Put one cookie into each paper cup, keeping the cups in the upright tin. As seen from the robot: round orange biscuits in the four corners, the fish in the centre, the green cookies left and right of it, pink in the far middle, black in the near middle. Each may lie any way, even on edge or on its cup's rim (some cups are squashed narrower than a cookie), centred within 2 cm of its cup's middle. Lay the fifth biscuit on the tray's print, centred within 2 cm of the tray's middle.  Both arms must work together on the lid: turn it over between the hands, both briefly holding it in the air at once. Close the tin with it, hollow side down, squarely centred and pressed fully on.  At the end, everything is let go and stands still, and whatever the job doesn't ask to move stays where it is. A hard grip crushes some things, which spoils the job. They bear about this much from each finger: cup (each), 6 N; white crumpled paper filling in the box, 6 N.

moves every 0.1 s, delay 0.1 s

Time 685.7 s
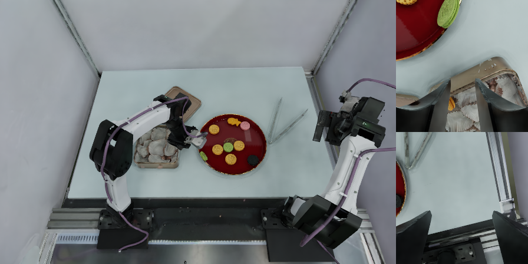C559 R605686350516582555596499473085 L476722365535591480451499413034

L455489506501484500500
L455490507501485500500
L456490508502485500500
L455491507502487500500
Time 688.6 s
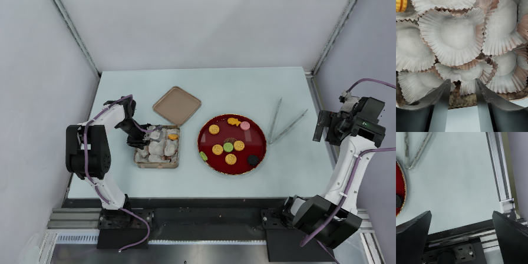C559 R605686350516582555596499473085 L435730371540591492479500402034

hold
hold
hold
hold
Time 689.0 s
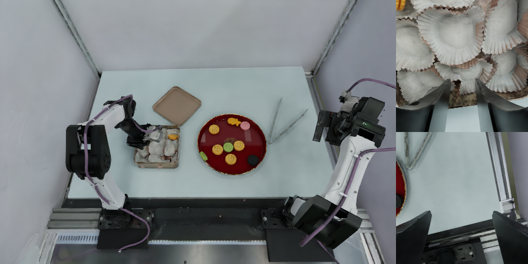C559 R605686350516582555596499473085 L434730371539592491479500402034

L502485499
L504471499
L512462499500498500500
L519455500501496501500
L532463496502493501500
L541474492501491502500
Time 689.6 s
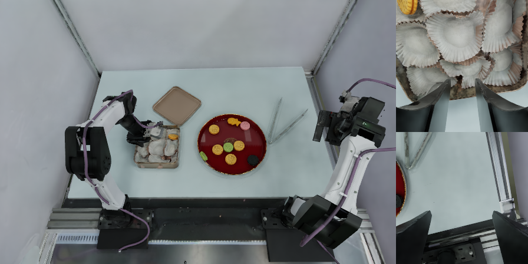C559 R605686350516582555596499473085 L437723371539592491479500402034

L545485491500487503500
L545492493501483504500
L544496496502480504518
L543496498503478504518
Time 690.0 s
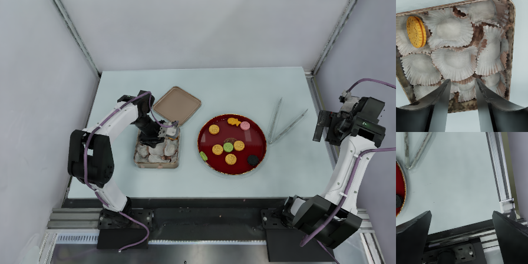C559 R605686350516582555596499473085 L451720367535593491485497401036

L544495501504477504513
L545494502504477503500
L546495502504476503500
L547496504503476503500
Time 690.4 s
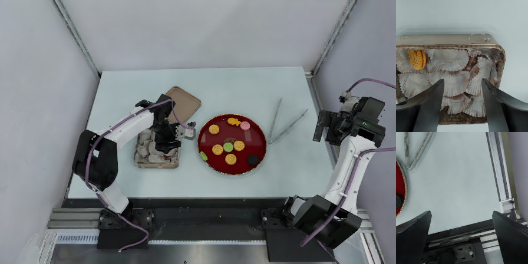C559 R605686350516582555596499473085 L463721363530595496500496400052

L549497507503476503500
L551497509504477503500
L551498507504478502500
L551499506504478501500
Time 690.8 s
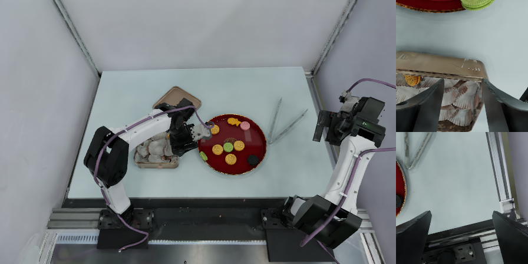C559 R605686350516582555596499473085 L476723361523597500516496401052

L537498507505483499500
L535499508505485499500
L533498508505487498500
L536499508505488498500
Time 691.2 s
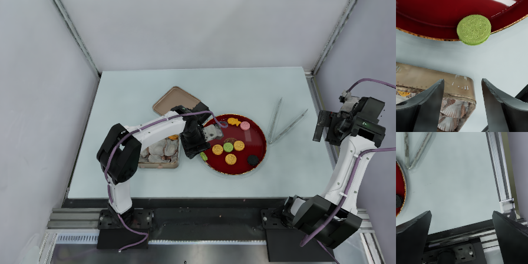C559 R605686350516582555596499473085 L485725360518598503529497404052

L530498506504491498500
L527497506504493497500
L525495508504494496500
L525495508504495496500
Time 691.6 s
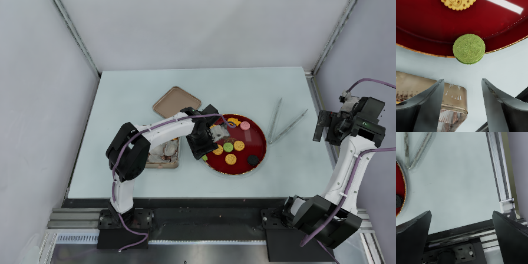C559 R605686350516582555596499473085 L491727359516599504535498407052

L525496506504496496500
L523496506504497496500
L523496506504497496500
L523495507505497496500
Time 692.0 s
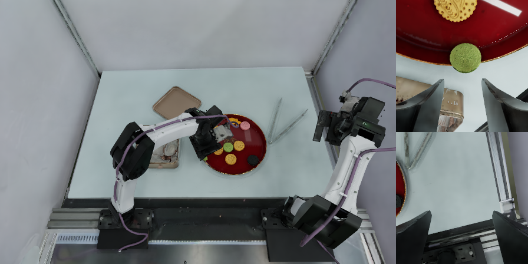C559 R605686350516582555596499473085 L494728359516599504537498407052

L523495507505497496500
L520494507505498496500
L518493508505498496500
L516492508505498496500
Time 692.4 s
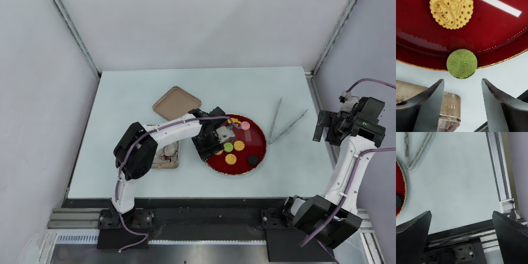C559 R605686350516582555596499473085 L496729358515599504538498408052

L515492508504498496500
L515493508504498496500
L515493507504499496500
L513494506504499496500
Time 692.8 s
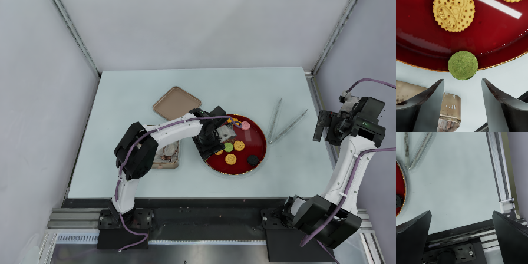C559 R605686350516582555596499473085 L497728359516599505539499408052

L509496504503499497500
L505498503
L502498503
L501498502
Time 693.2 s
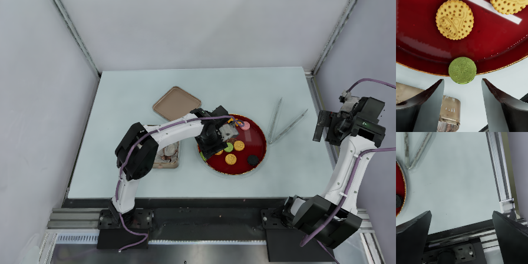C559 R605686350516582555596499473085 L500727360518598508540500408052

hold
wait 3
L501504501
L503509501500501499500
L503514501
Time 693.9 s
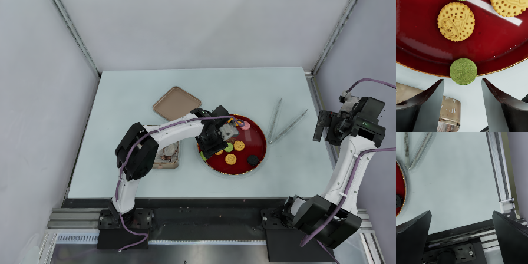C559 R605686350516582555596499473085 L501727361519598509540501408052

L501518500
L498521497
L495522495497501502500
L494522494497501503500
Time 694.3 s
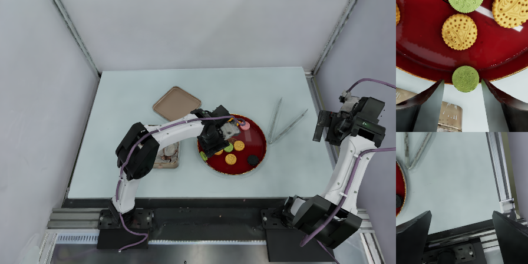C559 R605686350516582555596499473085 L503729362522597511540502408052

L494522494497501502500
L493523493497501502500
L492521493497501503500
L493518493497501503500
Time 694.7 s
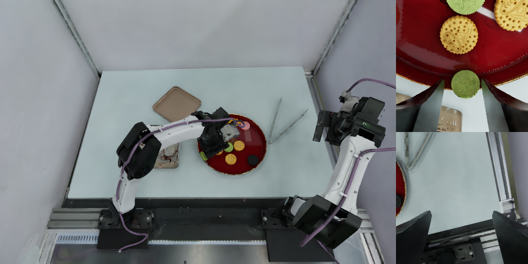C559 R605686350516582555596499473085 L502731362522597511540502408052

L494515494497501502500
L493513493497501503500
L492513493497501503500
L492513493497501503500
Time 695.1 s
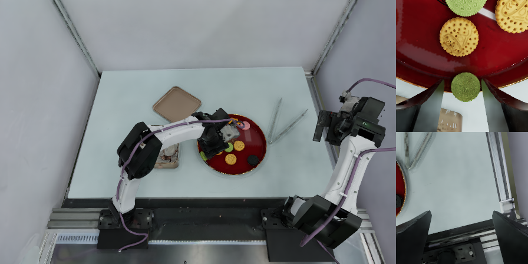C559 R605686350516582555596499473085 L503732362522597511540502408052

L493512493497501503500
L496508496
L499503498
hold
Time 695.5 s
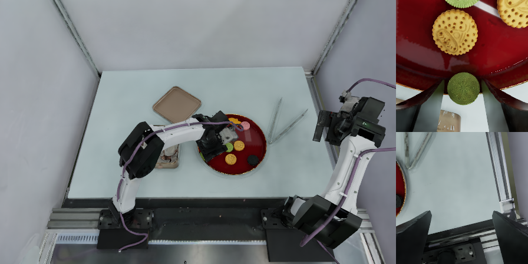C559 R605686350516582555596499473085 L501736361519598509540501408052

hold
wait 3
L500499499500500499482
L500498500500500499482
L500498500500500499487
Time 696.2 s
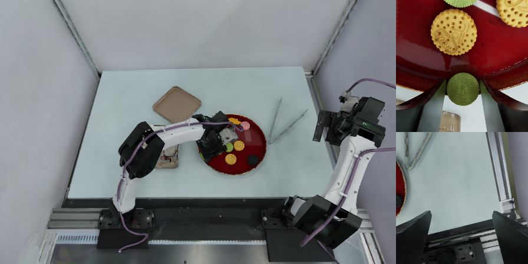C559 R605686350516582555596499473085 L501736361519598509539500408045

L500497500500500499492
L500497500500500499493
L500497500500500499493
L500497500
L500498500
L500498500
L500498500
L500498500
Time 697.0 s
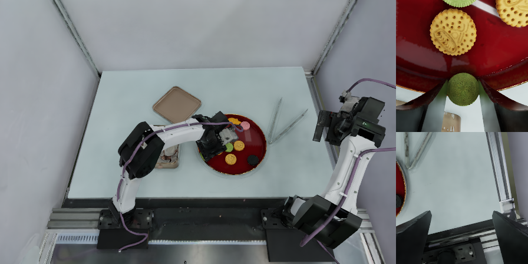C559 R605686350516582555596499473085 L501736360519598508539500408042

L500498500
L500498501
L500498500
L500498501
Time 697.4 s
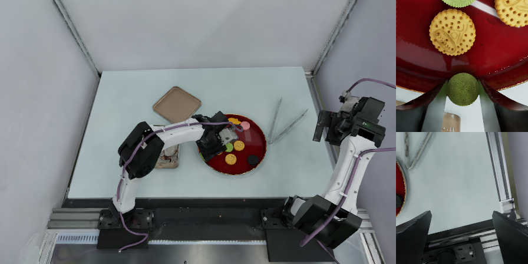C559 R605686350516582555596499473085 L501736360520598508539499408042

L500498501
L499498501
L500498501
L499498501
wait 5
L499487501
L499473501
